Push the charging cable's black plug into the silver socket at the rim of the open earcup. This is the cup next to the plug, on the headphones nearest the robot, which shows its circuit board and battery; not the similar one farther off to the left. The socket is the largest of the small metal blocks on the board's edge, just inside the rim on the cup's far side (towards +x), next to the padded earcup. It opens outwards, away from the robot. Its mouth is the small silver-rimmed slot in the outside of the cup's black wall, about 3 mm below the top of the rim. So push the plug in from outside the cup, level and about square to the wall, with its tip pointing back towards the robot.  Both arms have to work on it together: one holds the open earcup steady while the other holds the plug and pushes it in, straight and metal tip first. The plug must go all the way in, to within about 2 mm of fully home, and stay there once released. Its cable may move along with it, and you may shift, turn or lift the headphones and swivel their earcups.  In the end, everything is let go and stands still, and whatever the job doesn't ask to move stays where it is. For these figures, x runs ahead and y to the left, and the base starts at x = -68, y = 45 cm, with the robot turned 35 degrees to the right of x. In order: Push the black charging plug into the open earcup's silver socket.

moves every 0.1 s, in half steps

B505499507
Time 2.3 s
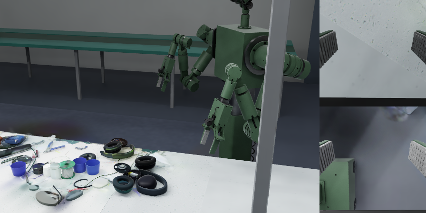C520 R501691818470595492469498595087e544678839 L549690603470595491470500595086e605674615 E500547

B510499511
B514499514
B518499517
B518498518
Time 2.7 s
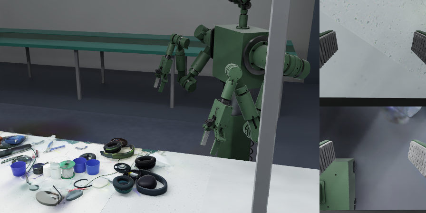C520 R496691814470595491467498594087e539678836 L550690601471595490468500595086e605674614 E500547

B519498518
B519498518
B519498518
B519498518
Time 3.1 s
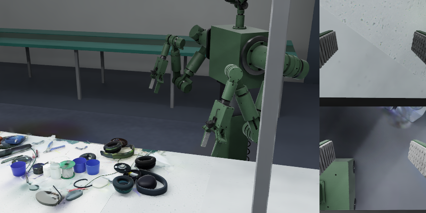C520 R489691809470595490463498593087e531678832 L550690597471595489465500594086e605674612 E500547

B518498519
B518498519
B518498519
B519498519
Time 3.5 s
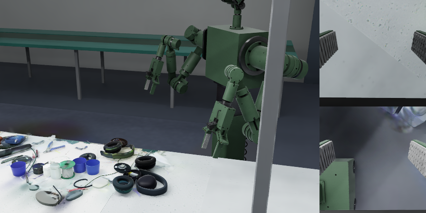C520 R482691803470595489460498592087e524678827 L551690593471595488461500592086e605674610 E500547

B519498518
B519498518
B519498518
B518498519
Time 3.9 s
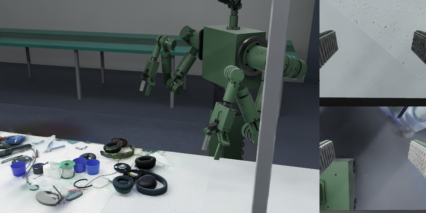C520 R475691796471595488457498590087e516678823 L551690589472595487458500591086e605674609 E500547

B518498519
B518499519
B519499519
B519499518
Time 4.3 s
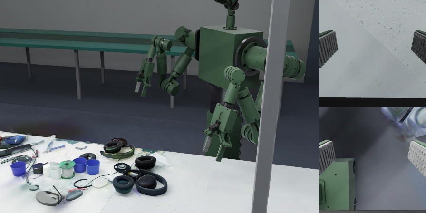C520 R468691790471595487454498589087e508678818 L552690586472595486455500589086e605674607 E500547

B519499518
B519500518
B519500519
B519500519
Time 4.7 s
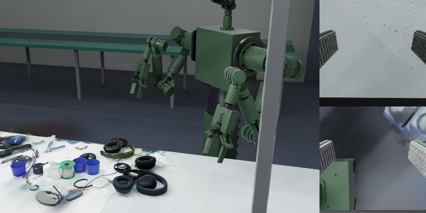C520 R462691783472595486450498587087e501678812 L552690582473595485452500588086e605674606 E500547

B519500519
B519500519
B519500518
B519500518
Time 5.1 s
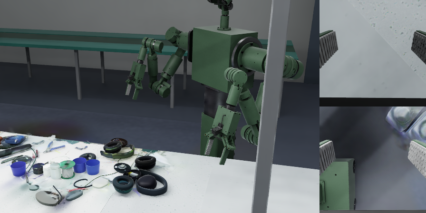C520 R456691776472595485447498585087e493678807 L553690579473595484449500586086e605674604 E500547

B519500518
B519500519
B518500519
B518500519
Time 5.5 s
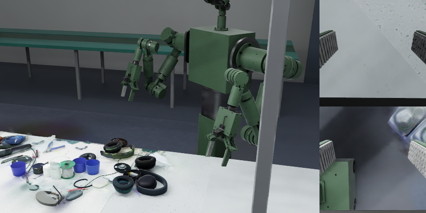C520 R450691769473595484444498583087e487678801 L555690575474595483446500584086e605674602 E500547

B518500519
B519500518
B519500518
B519500518
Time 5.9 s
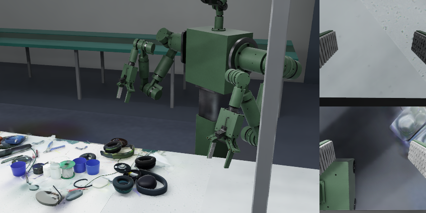C520 R445691763473595483442498581087e481678795 L556690572475595482443500582086e606674600 E500547

B519499519
B514500514
B509500509
hold
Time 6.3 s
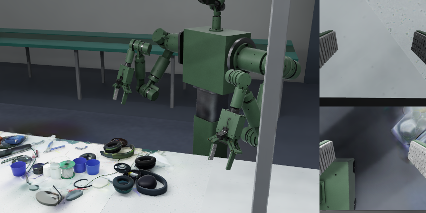C520 R440691756474595482439498579087e475678790 L557690569475595481440500580086e606674599 E500547

hold
hold
hold
hold
